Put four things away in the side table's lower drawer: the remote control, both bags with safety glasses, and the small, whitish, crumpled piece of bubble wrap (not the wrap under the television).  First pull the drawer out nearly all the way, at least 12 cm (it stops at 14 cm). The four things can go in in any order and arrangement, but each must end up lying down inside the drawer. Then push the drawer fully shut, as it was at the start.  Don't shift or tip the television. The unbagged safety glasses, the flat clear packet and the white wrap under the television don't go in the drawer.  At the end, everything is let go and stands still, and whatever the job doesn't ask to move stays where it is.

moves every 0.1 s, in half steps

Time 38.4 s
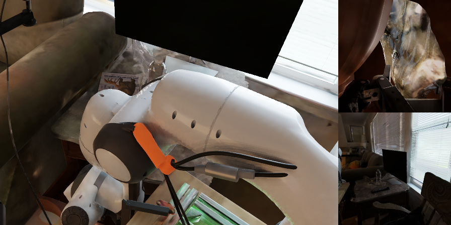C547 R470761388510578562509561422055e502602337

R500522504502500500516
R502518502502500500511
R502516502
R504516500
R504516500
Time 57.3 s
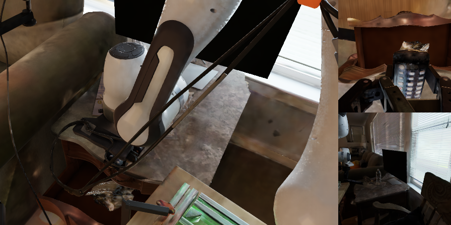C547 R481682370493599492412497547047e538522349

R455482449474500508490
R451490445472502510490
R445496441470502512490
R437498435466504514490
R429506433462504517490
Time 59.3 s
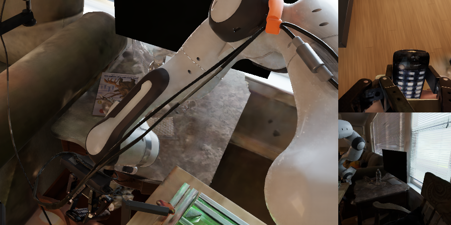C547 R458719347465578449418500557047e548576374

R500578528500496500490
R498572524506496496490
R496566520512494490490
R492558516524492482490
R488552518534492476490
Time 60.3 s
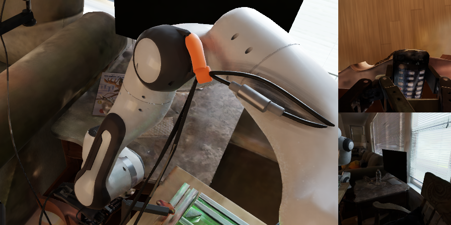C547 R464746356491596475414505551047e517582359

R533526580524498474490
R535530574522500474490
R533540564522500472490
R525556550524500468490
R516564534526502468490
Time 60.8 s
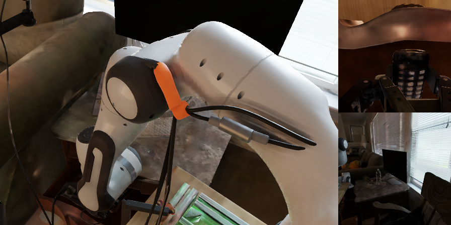C547 R472752369508599492414511550047e506585348

R504556518520502474490e443564411
R498554510518502478490e455566419
R498548508516502480490
R500544510514504482490
R504540510512506484490
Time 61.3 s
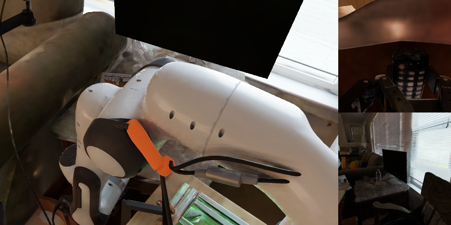C547 R473760372521598506415515551047e498595335

R504530508506506488490
R502526506504506490490
R502524504504506490490
R504522502504506490490
R504524500506506488490
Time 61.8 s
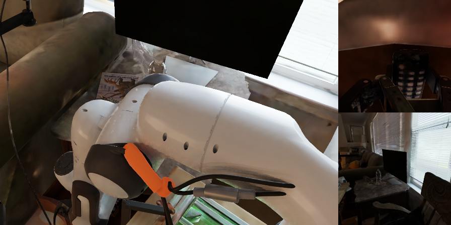C547 R473764374526596511416517552047e498601330

R504522496506504490490
R502518494502504492514
R502512492500506494513e506518496
R502508494498506494513
R504504496496506496508
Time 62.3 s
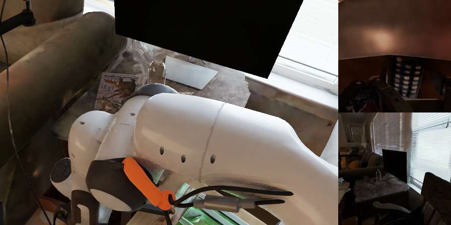C547 R473766374528595514417517552060e498604328

R504504496496506496500
R504504494496504498500
R504506494
R502506492
R500504492
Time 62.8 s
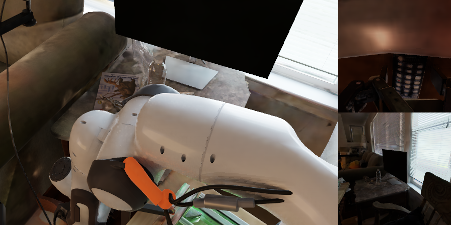C547 R474767374530594513418519554060e498605328

R498502492
R498500496
hold
hold
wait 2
R500462498488500504500
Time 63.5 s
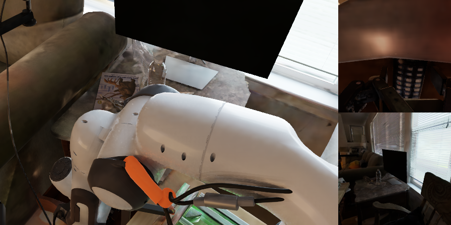C547 R473767374530595512418519554060e499603330

R498426498478500512500
R498386498474502518500
R498354500474504522500
R500334496480508522500
R502328484486510522500
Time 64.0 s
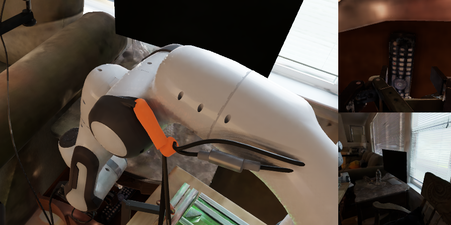C547 R470751377519598499418516555060e501587341

R506328480492514520500
R508332480494518520500
R514336490498526518505
R516340502500532518505
R520344518502542514507
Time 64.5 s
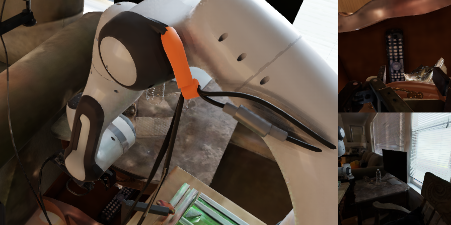C547 R468725381507600496424508564066e506561348

R522350528504550512500
R523362542504554508507
R523374550504558504500
R525390564502560498507
R527402574502560494500
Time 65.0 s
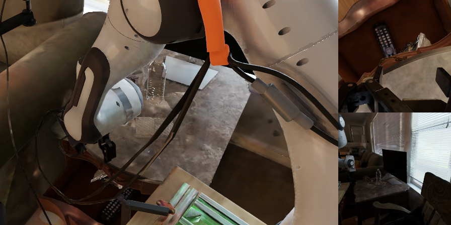C547 R469703393501600497447503585075e513544348

R527420580502556492507
R521436582504550492500
R515450578504546492500
R511460578504542490500
R507466580502540490500
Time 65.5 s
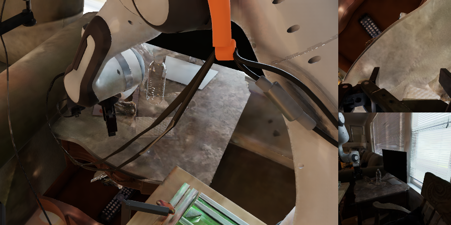C547 R473691410505600498472503596081e516540348

R503470586504540490500
R497484566504532492500
R495492570504530492504
R495500572504530490500
R495500578504532490500
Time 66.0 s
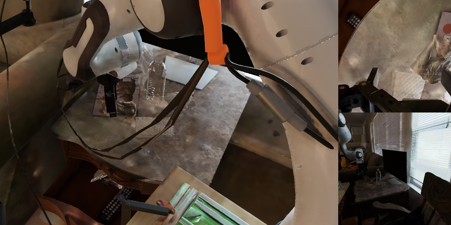C547 R474686424510599497490504599085e516543350

R493500574506528492500
R491502564506524494500
R489504552504522494500
R489504544504520496500
R489504538504516496500
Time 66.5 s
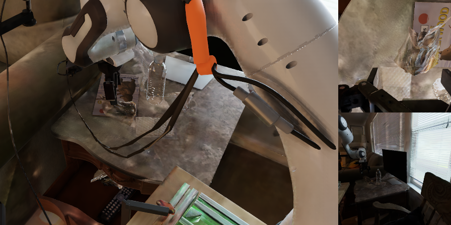C547 R475685435514599498501502600085e515550352

R488504532504514498500
R490504526502514498500
R490504522502514498500
R490504522502512498500
R490504522502512500500
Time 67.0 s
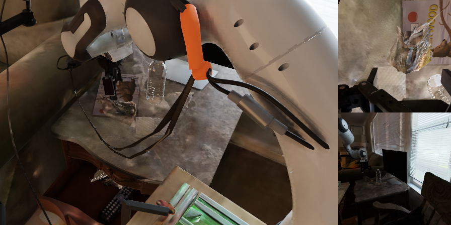C547 R475685439516599498505501600085e515554354

R490504518502510500500
R490504512502510500500
R490504506502508500500
R490504502502508500500
R490504500502506500500
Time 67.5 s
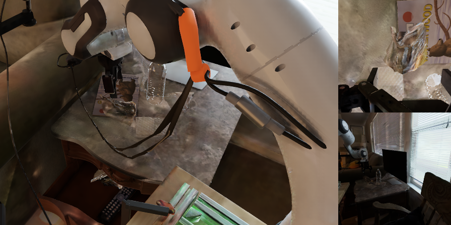C547 R475685441516599498507501600085e515556354

R490504498502506500500
R492502498
R494502498
R496500498
hold
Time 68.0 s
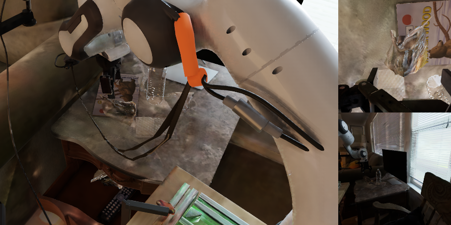C547 R473685441516599499510500600085e514557354

hold
hold
hold
hold
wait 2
R504528500498502502500
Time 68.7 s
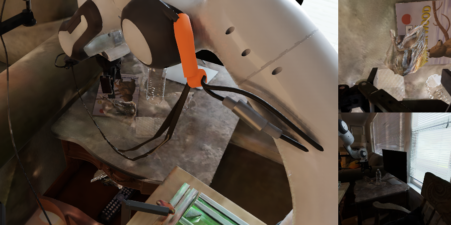C547 R474685441516599499510499600085e513557354

R508556502
R514580504500504502500
R514594508500506502500
R508592512502504502500
R500582516504504504500
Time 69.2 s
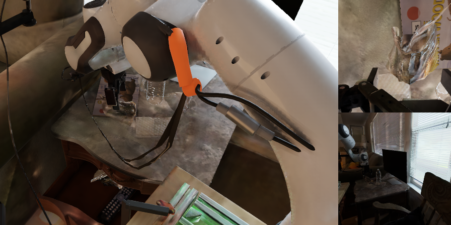C547 R478698439518598496513502599085e513565355

R494572516506502506500
R492564516506502506500
R492552514504500506500
R492544514504500506500
R490538514504500508500
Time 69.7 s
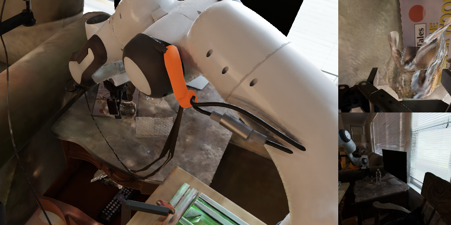C547 R479708439519598496513501599085e514574356

R490534514504500508500
R490526512504500508500
R488518512504500508500
R486512510502500508500
R486508510502502508500
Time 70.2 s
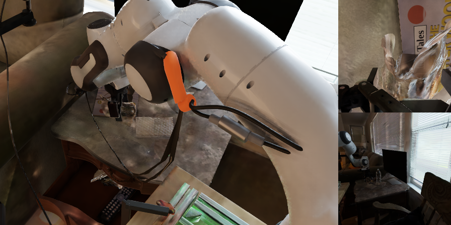C547 R479711440519598497513501599085e514577357

R488506508502502506500
R490506508502500506500
R492506506502500506460
R494504504502500504460
R498502502502500502460
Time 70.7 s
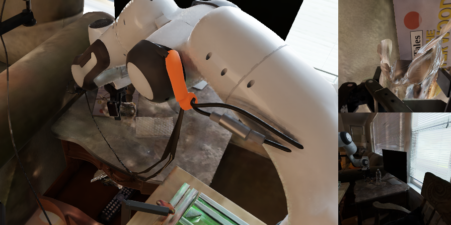C547 R478711441516599498514500599072e515577358

R500502500500498500460
R502504498500498500460
R502504498500498498460
R502502498500498498460
R502502498
R502502498
R502502498
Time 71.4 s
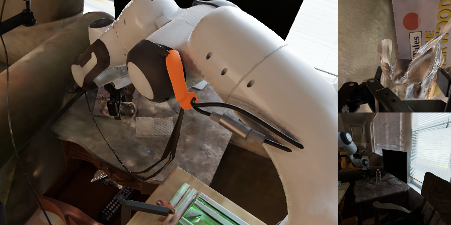C547 R478712441515599498514500599071e515577358

R502502498
R502476494
R502448492
R500418466
R499390442
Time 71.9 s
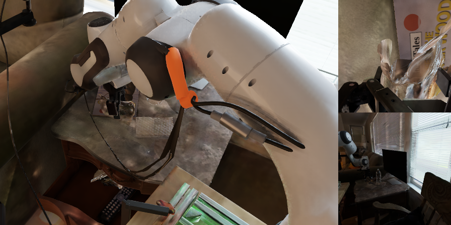C547 R477709441515599499513500599071e514574357

R501372416
R505362398
R515390414
R525420438
R532448464500506498490
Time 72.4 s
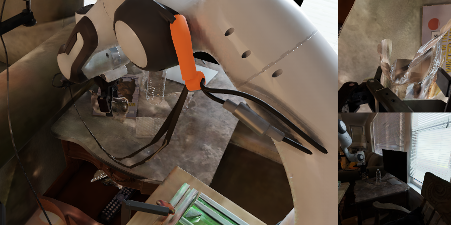C547 R473694429515599498510501599071e511555351

R534468484502506498490
R530474492502506498490
R522478492
R512484488
R504492490
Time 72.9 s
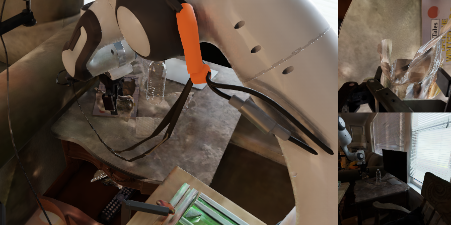C547 R477690428515599498513500599071e512550350

R500500492
R500504498
R500506502
R500504506
R498504506
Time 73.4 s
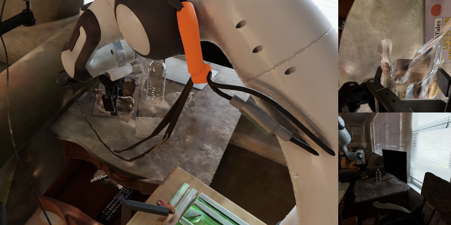C547 R477690427516599498513500599071e512549349

R498504506
R496504504
R496504504
R496504504
R496504504
R506502476500488500490
R515502448500476500490
R517500446500476500490
R527494422498472500490
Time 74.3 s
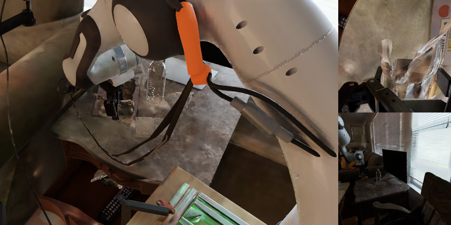C547 R478692423516599500506499600071e511548347

R531484408498470502490
R535478396498466502490
R529474412498472502490
R529476406496472502490
R529480402494472504490
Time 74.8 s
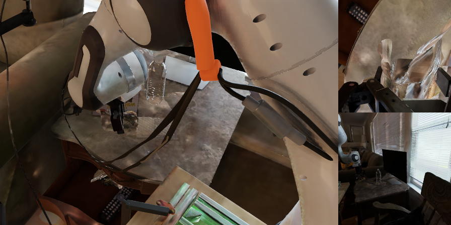C547 R482693411515599503490498600071e511540343

R531486392494470504490
R527486410494476504490
R525492408494476504490
R523496406492478504490
R523502396492476506490
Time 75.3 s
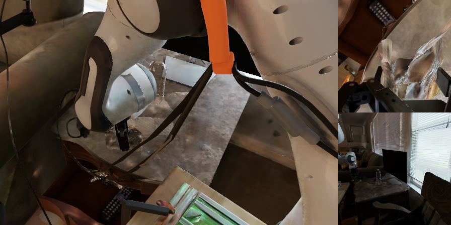C547 R485695396512599502478501598071e512535340

R519498416492480504490
R517504416490482506490
R515510416488484506490
R513518410486484508490
R511512430490486506490
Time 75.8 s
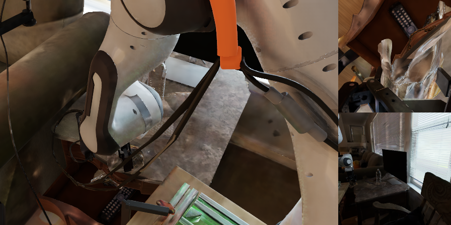C547 R487699381510600498469505595071e513535341

R507522432488488508490
R505534432486488508490
R503544430484488508490
R501560430482490508490
R497570432482492510490
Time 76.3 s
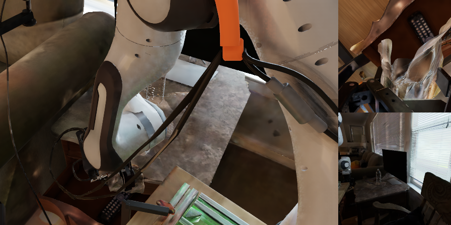C547 R488706369507599490464512593071e514538345

R493564444484494508490
R489572452484494508490
R483578460484494508490
R482572466486496506490
R482582474488494504490
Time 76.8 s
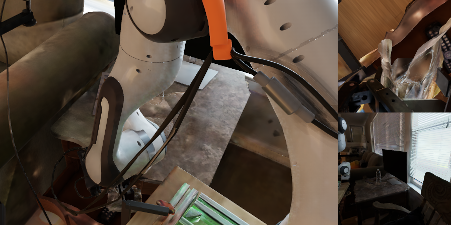C547 R487718360504598482462519591071e514549351

R482590480490492502490
R484582484490492502490
R488590492494488496490
R492594500498486492490
R496584504500484490490
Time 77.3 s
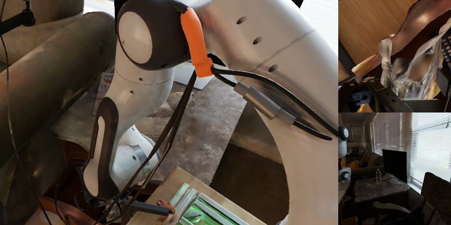C547 R486733359506598480460521589071e511563353

R504588516504482484490
R510590524508482480490
R512580526508484480490
R516584526510488476490
R520584524510492474490
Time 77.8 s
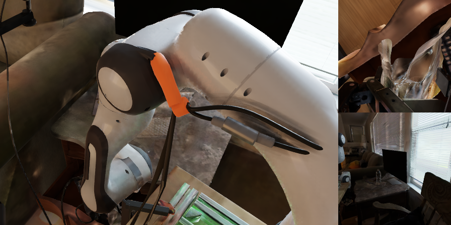C547 R488747362516598485455521587071e504576347

R520580524512494474490
R518574518510498478490
R516564512508502480490
R516554508506506484490
R514544506504506486490
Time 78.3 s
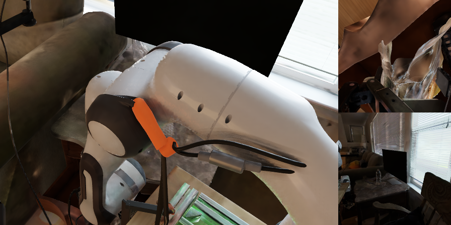C547 R490758365526596491457520588071e500589339

R512534506502506488490
R512528504502506488490
R510524502502506490490
R510522498502506490490
R510522496502506490490
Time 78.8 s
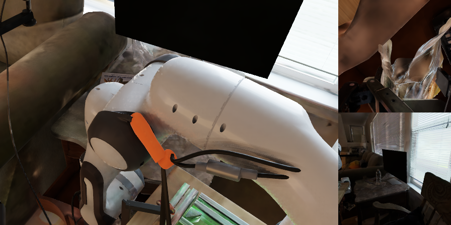C547 R492763365529595492461519590071e500594338

R510518496500506490490
R508514496500504492515
R508508498500502492515
R508504498498502494515
R506502496498502494509
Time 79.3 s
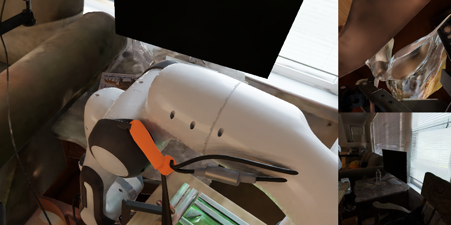C547 R492765365531595492463519591084e500596337

R506502496498502494500
R504502496
R504502498
hold
hold
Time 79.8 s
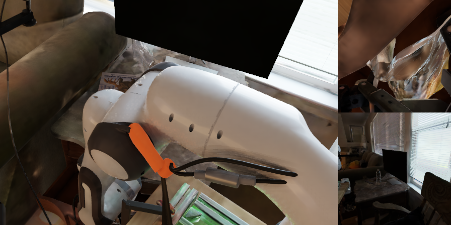C547 R493765365533594492464521591085e499596336

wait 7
R488464498
R478428494
R468390496498492504500
R464358492498486506500
R466342496494474512500
